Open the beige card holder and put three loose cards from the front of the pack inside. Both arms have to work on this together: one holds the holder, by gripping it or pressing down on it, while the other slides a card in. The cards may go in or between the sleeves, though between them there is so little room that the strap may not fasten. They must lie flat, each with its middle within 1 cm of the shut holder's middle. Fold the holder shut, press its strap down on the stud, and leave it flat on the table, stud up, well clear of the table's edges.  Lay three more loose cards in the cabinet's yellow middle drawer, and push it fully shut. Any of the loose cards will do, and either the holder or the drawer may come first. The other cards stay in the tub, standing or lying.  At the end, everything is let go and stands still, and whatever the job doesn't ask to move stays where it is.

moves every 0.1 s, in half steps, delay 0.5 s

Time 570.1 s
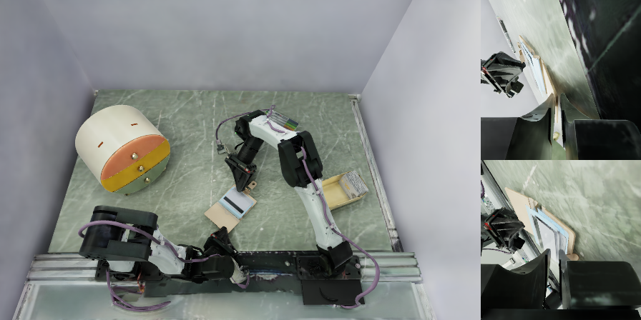C559 R505727357454567441543574551011 L496731322552553567466585459007

R494510501
R494508501
R494508501
R494508501
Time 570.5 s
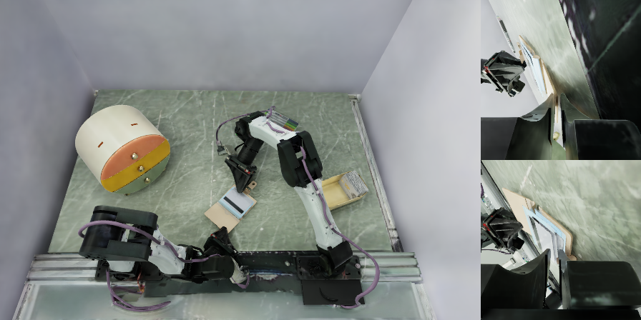C559 R505728357455567441544575550011 L496731322552553566466584459007

R494508501
R494508501
R497508503
R497508503
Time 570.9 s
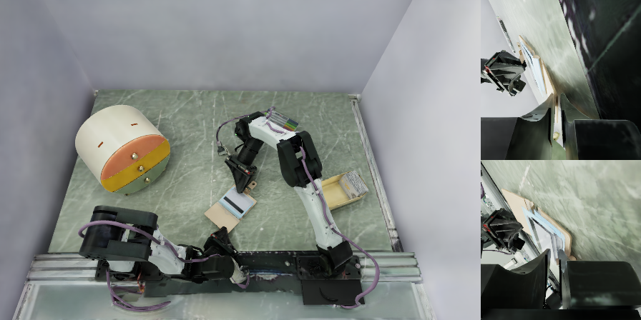C559 R505729357455566440545575549011 L496731322552553566466584459007

R497508505
R497508505
R499506504
R499506504
R499506504
R501506504
R501506504
R501504504
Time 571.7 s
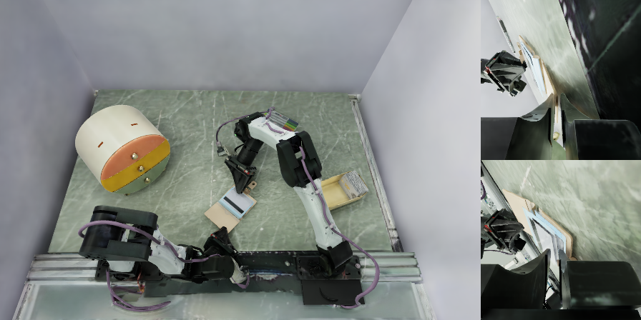C559 R505729356455566440545575548011 L496731322552554566466584459007

R501504504
R501504504
R501504504
R501504504
R501504504
R500504502
R500504502
R500504502
R500504502
R500506502500500500500
R504508507 L500498500500500500504
R506508511
R512508516
R514508519
R514508519
R515508521
R518508527
R518508527
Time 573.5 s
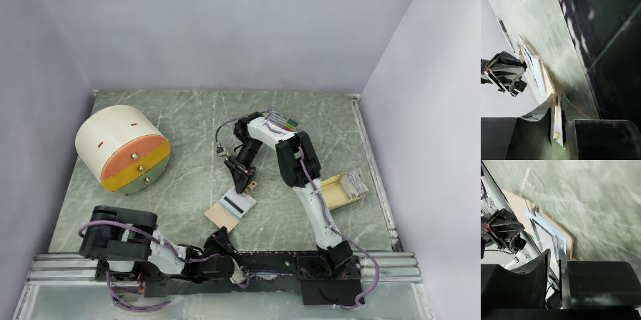C559 R504729356455566439545575548011 L496731322552554566465584459007

R521508530507500503500
R524508536507500503500
R524508534509502502500
R523508530507502503500
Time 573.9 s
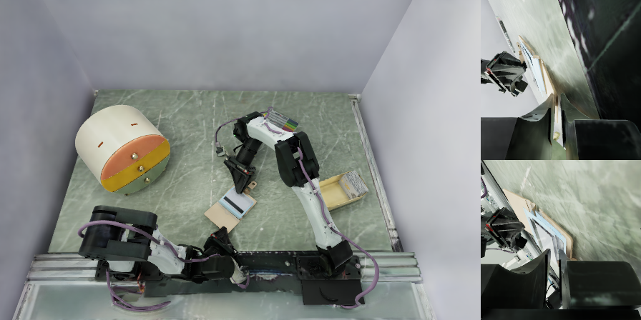C559 R504729356456565438545576547011 L496731322552554566465584459007

R522510526508502500500
R522508524508500500500
R521508522508500500500
R521508522508502500500
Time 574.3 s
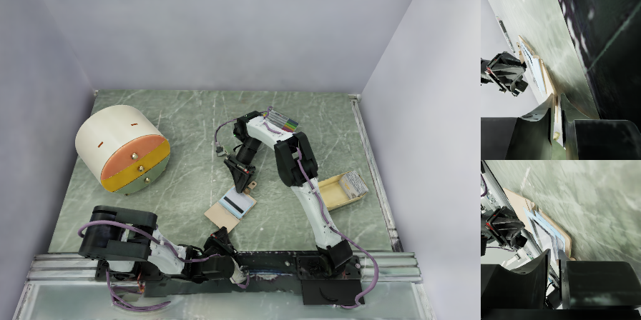C559 R505729357456564437544577546010 L496731322552554566465584459007

R521508522506502501500
R521508522508502500500
R521508522508502500500
R521508522506502499500
